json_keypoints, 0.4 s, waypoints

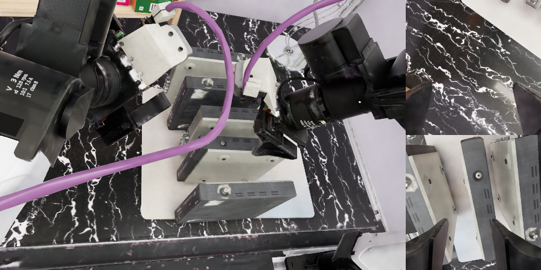R 218 -65 260, 16 47 -87, 97 -25 5, 46. L 283 173 281, 56 -48 -67, -80 -53 -28, 86. Camera 5 202 697, 42 -33 -85, -14 -94 29
{"right": {"points": [198.6, -120.4, 364.4, 185.8, -56.4, 258.5, 249.8, -72.8, 261.5]}, "left": {"points": [215.9, 231.1, 361.3, 240.5, 144.9, 265.5, 325.3, 200.9, 295.6]}}

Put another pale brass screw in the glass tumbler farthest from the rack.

{"right": {"points": [113.6, -79.5, 343.3, 106.4, 0.6, 244.4, 182.8, -38.3, 244.5]}, "left": {"points": [216.4, 232.0, 360.9, 239.6, 145.2, 264.9, 325.6, 202.1, 294.1]}}
